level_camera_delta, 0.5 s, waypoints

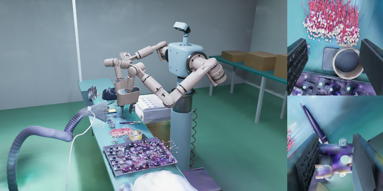R -153 735 1857, 16 98 -6, 33 0 94, 34. L -119 693 1570, -15 95 28, 86 -1 51, 56. Camera 891, 0 34 94, 100 0 0

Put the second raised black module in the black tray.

R512422403493554489466 L510426610509491506501
